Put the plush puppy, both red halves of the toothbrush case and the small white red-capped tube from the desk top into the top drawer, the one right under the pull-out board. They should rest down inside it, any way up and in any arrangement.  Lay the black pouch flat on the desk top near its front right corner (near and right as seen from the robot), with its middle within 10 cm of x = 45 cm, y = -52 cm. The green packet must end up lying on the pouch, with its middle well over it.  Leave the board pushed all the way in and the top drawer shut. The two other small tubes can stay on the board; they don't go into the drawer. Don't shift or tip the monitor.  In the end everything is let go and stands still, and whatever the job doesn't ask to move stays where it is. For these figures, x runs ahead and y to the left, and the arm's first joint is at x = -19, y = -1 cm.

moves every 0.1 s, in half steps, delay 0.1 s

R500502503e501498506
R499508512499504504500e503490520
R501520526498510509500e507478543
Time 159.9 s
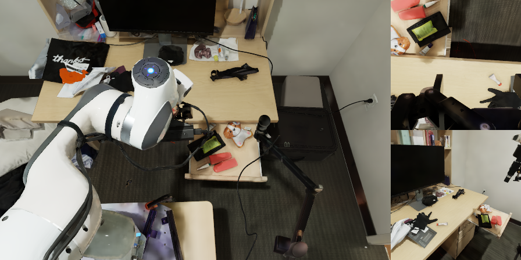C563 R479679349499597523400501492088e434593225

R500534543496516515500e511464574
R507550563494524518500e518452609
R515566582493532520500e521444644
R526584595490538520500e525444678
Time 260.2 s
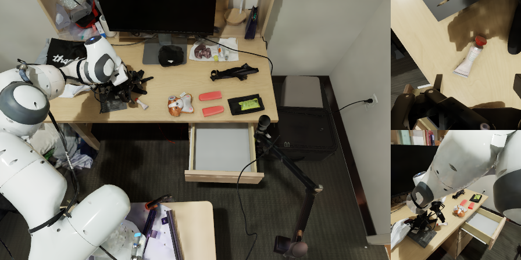C563 R429757424530595491533498594088e386639326

R475508506
R482506507
R491506506
R496504502
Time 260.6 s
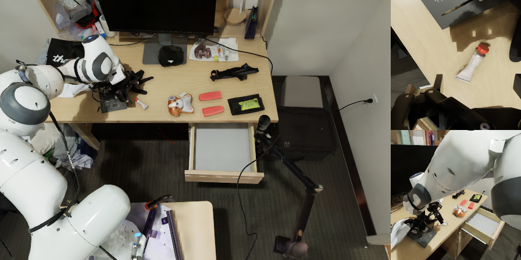C563 R426757424530595489532501595088e386641327

hold
hold
hold
R497498498
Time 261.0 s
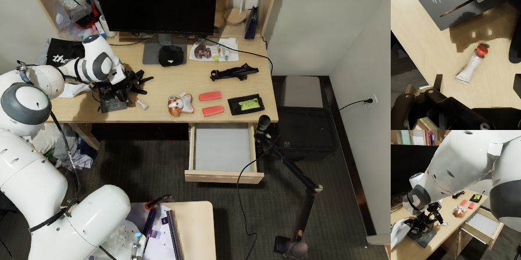C563 R426758425530595489532501595088e386642327

R497498498
hold
hold
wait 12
R501500496
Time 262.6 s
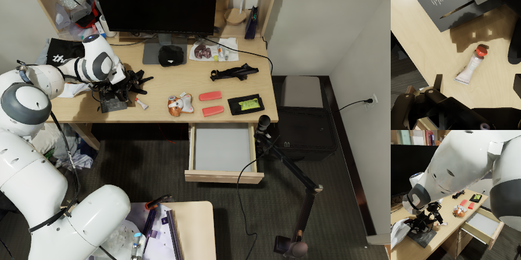C563 R426758425529595489532501595088e386641327

hold
R505520496500502500460
R512534497501504498460
R514544498501506498461
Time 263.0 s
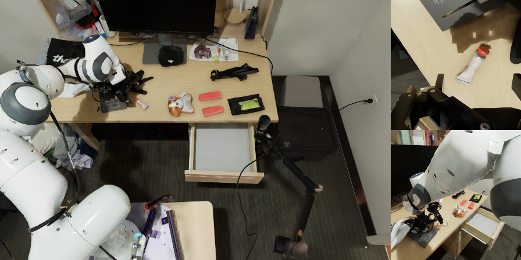C563 R426758424529595488533502594074e386642327

R516550502503506500472
R516552509504506498482
R516548515504504498492
R517544518505504496500
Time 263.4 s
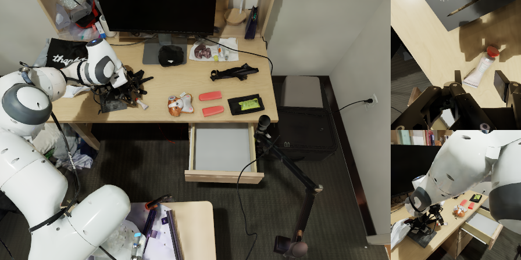C563 R428763421528595486535503594046e386643328

R514542521507504498500
R512540524507504498500
R512540524507504498500
R509536524507504498500
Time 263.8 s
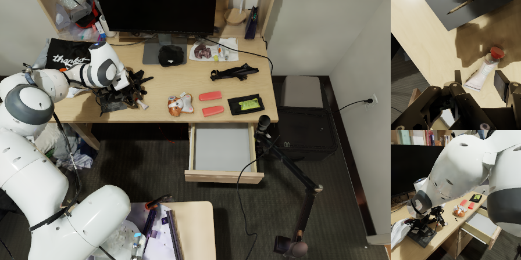C563 R429765420528595486536504593046e386645328

R508532526507504498500
R507526528507504498500
R504524528507504498500
R504522528507502498500
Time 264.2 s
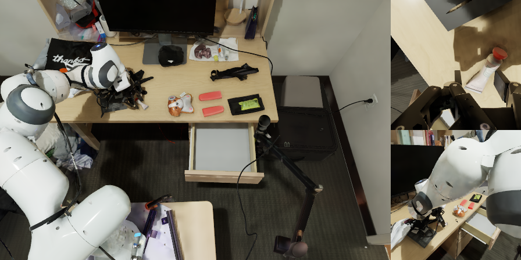C563 R429767420528595485536504593046e386645329

R504522528507502498500
R505520524505502496500
R505516516
R504508511
